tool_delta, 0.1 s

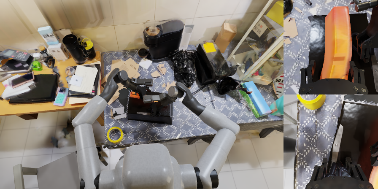R 44 1048 395, -53 84 -12, -15 5 99, 41. L 32 1028 501, 65 75 -10, -16 0 -99, 72. Camera 1187, -1 89 45, 100 1 0

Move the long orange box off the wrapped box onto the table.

R498499502500499500499 L494500504500499500500
